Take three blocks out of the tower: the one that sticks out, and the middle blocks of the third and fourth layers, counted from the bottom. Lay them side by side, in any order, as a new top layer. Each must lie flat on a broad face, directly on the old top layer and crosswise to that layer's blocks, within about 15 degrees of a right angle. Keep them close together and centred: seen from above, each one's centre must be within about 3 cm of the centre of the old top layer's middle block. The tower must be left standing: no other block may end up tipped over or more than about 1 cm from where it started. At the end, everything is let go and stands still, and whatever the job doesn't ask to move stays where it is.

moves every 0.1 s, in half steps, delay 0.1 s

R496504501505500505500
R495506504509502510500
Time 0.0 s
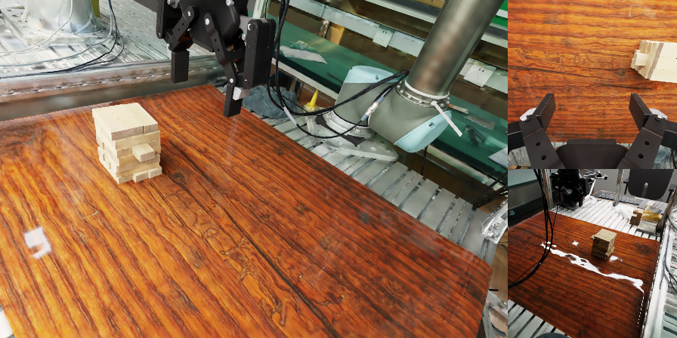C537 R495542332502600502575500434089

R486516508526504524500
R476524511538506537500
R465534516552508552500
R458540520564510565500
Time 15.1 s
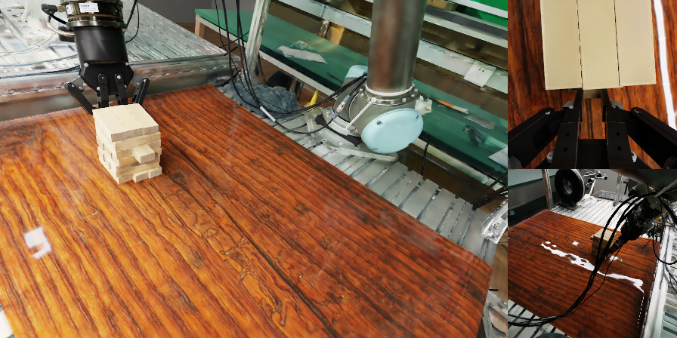C537 R456582366525592468579500561024

R493500512508500506500
R492500515505500503500
R492502515500500500500
R493504512495500497500
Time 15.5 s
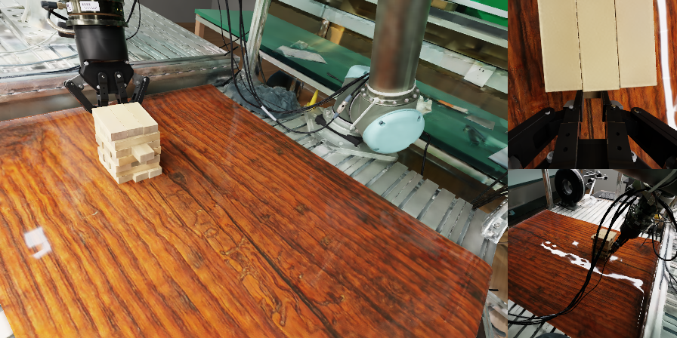C537 R455581367521594472579500561024

R494506510492500494500
R496508507491500492500
R499508504492500494500
R499506502495500495500
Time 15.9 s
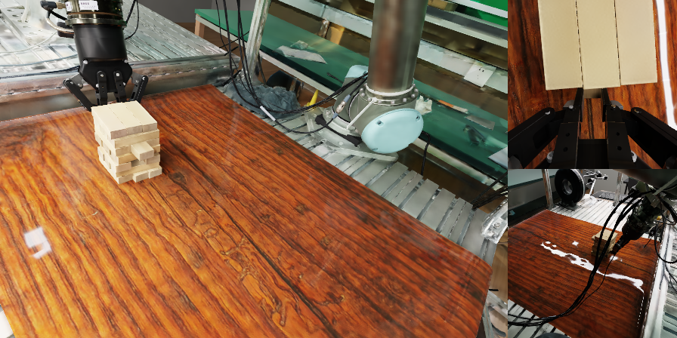C537 R455582368523593470579500561024

R501504502
hold
hold
hold
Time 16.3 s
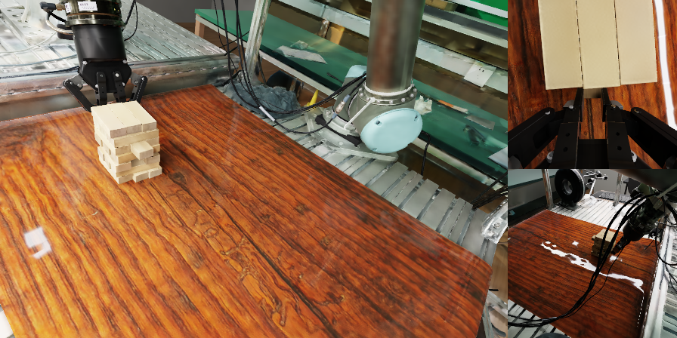C537 R455582368524592469579500561024

hold
hold
R500500500500500500512
R500500500500500500512
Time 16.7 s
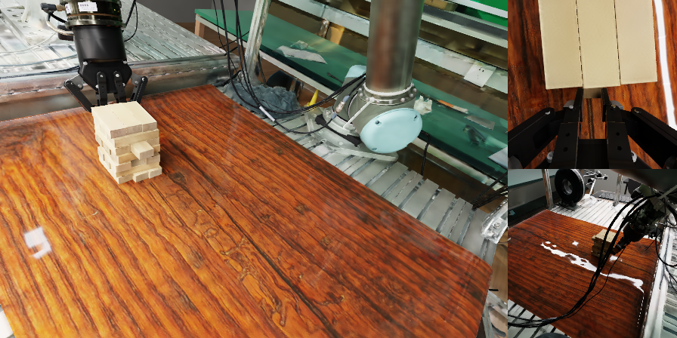C537 R455582368524592468579500561024

R500500500500500500512
R500500500500500500512
R499500498500498500507
R501498498
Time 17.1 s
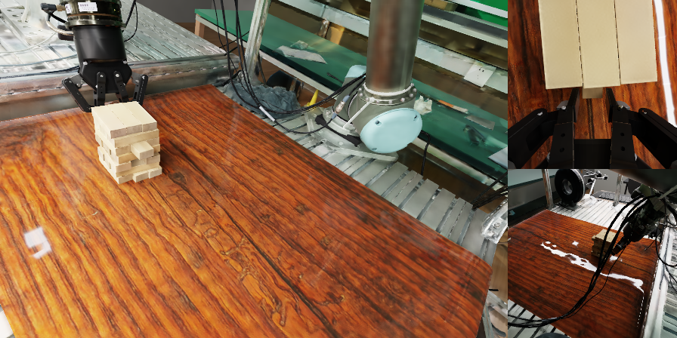C537 R455582368524592468579500561036

R502494493500494500500
R506492490499490498500
R508490485499486498500
R512490482498482499500
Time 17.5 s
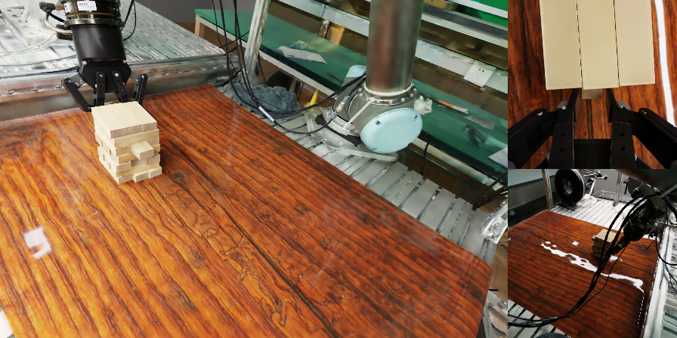C537 R455582368525592469579500562036

R513492482497480497500
R515494481497480497500
R514496484498484499500
R511498487498488499500
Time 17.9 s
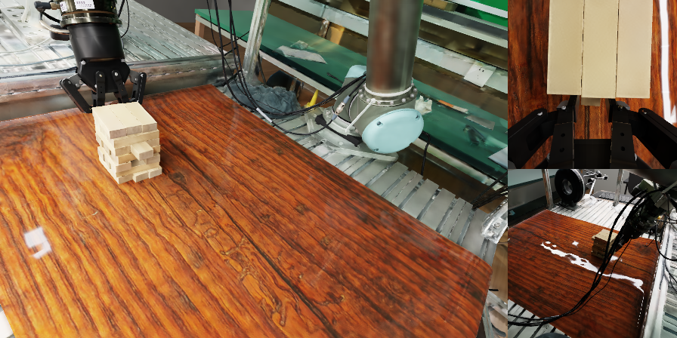C537 R456580366528591470573500568036

R507500490499492498500
R505500495
R501502498500502500500
R501504502500506500500
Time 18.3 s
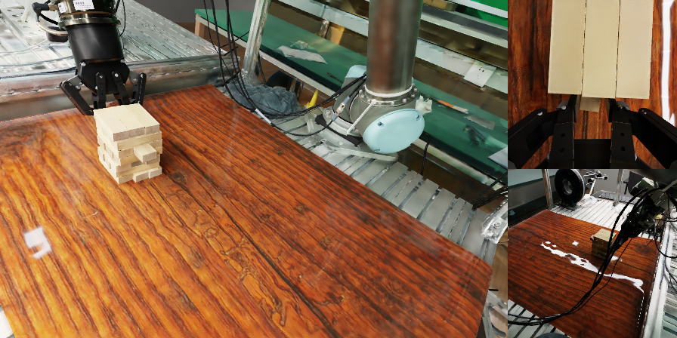C537 R457580364530591470570500571036

R499508504500514500500
R496510507500522500500
R494508510500524500500
R494508510500524500500
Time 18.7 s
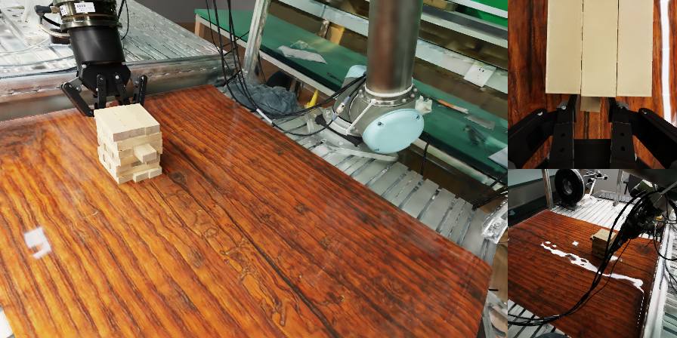C537 R457581365529591469574500568036

R496504507500518500500
R497502505501512502500
R499500502501506502500
hold
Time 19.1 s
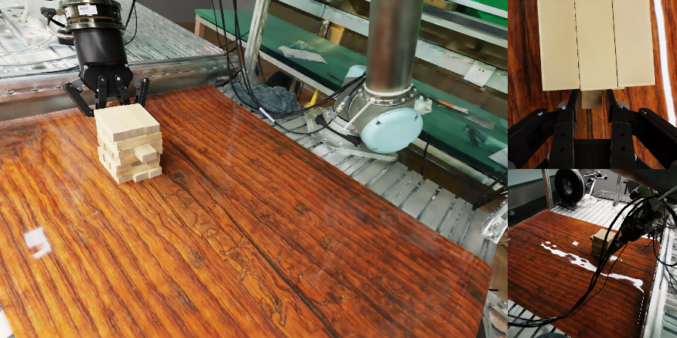C537 R456582366527591467579499562036

hold
hold
hold
hold
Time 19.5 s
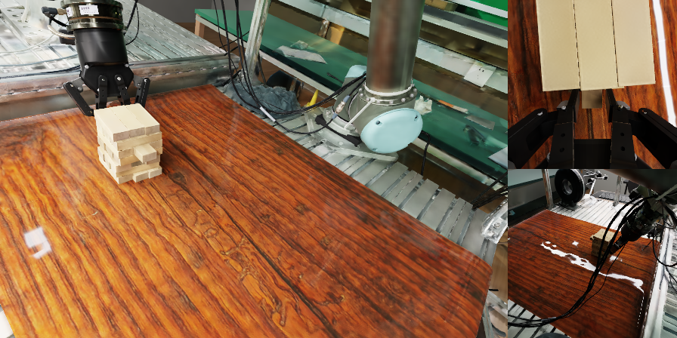C537 R456582366526591467579500561036

hold
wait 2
R500500500500500500487
R500500500500500500487
R500500500499500498487
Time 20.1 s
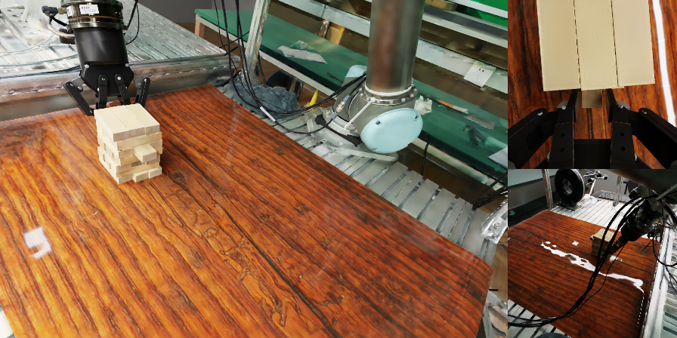C537 R456582366525591467579500561036

hold
R500498500500500500493
hold
R499498502503500503500
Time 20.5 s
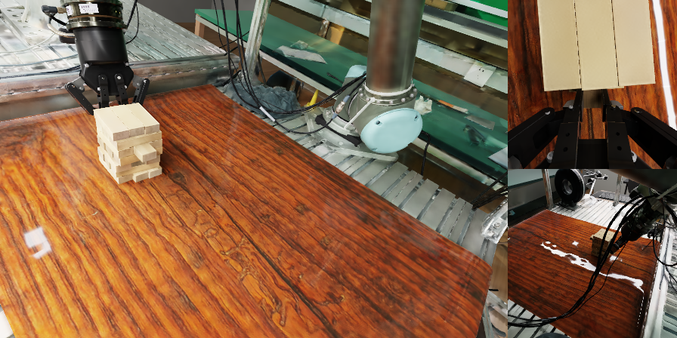C537 R456582366526591467579500561024

R495496505508500506500
R494496508508500506500
R493496510508500506500
R491496513505500505500
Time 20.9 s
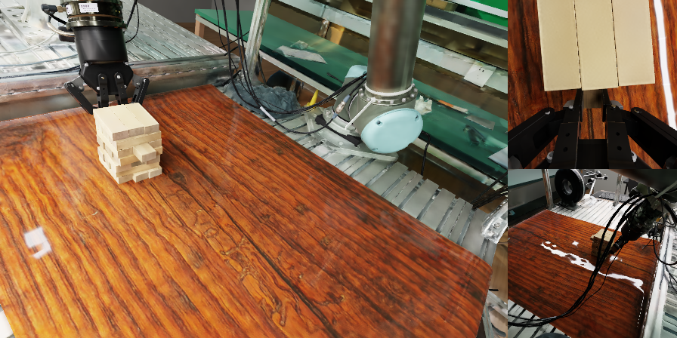C537 R456582366524592468579500561024

R491498513505500505500
R493500510500500500500
R494502508497500497500
R495504505493500496500
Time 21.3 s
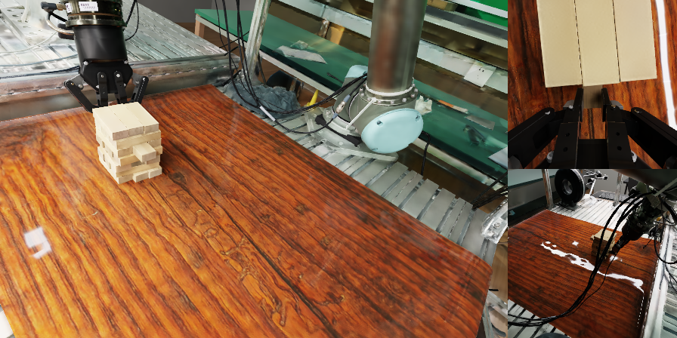C537 R455582368523593470579500561024

R497506505492500494500
R499506502493500496500
hold
hold
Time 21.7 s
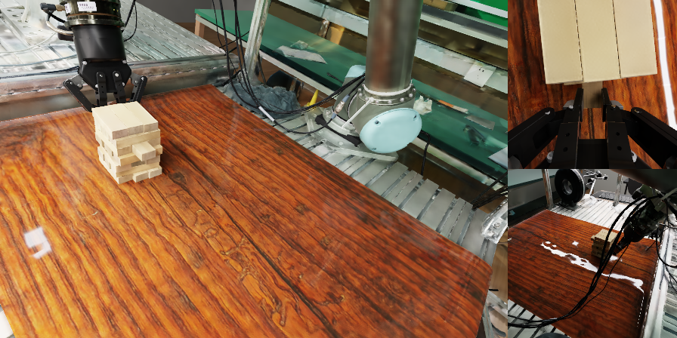C537 R455582368525591467579500561024

hold
hold
hold
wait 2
R500500500500500500512
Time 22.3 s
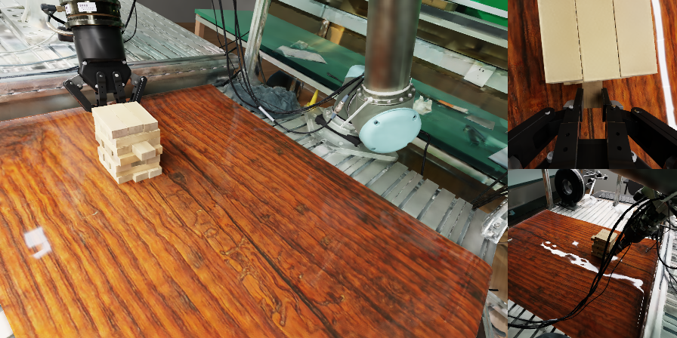C537 R454582368525591466579500561024

R500500500500500500512
R500500500500500500512
R500500500500500500512
R500498500500498500507
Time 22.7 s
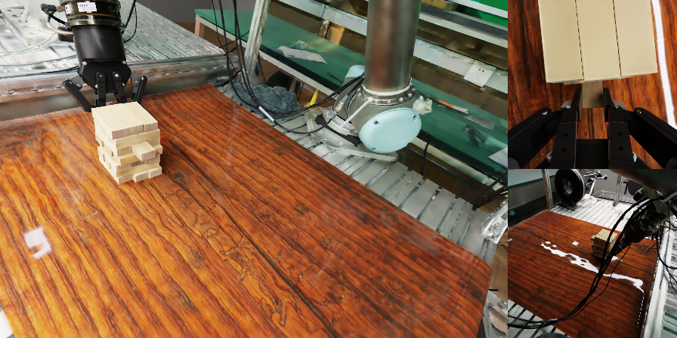C537 R454582368525591466579500561029

R501498498
R503496495500494500500
R504492493500492500500
R507490488502488499500
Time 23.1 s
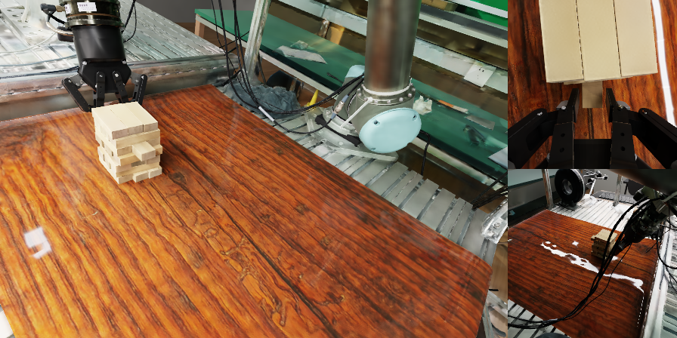C537 R454582368526591466579500561036

R508488485502486499500
R510490485502484499500
R512492482500484500500
R512494484500484500500
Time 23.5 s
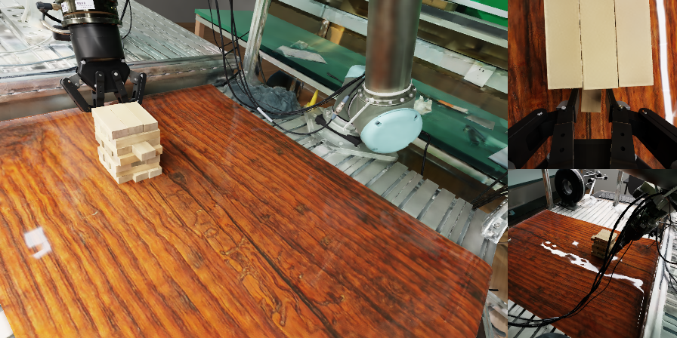C537 R455581367527591468576500565036

R512496484500486500500
R511498487500488500500
R509498489500492500500
R506498492
